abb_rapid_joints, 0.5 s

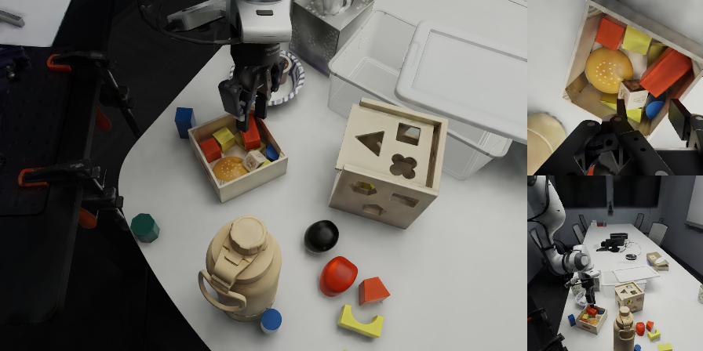R joints 26 34 -18 -136 -25 159 75, 442 9 101, -8 -33 -94, 65 70 -31, 46. Camera 432 -387 663, 4 45 -89, 100 -7 1
MoveAbsJ [25.9,34.4,-17.9,-135.8,-25.5,159.0,75.1], vmax, fine, tool0;
g_MoveTo 46.0;

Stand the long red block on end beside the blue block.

MoveAbsJ [61.0,52.0,-43.9,-145.1,-18.9,186.0,126.9], vmax, fine, tool0;
g_MoveTo 39.4;
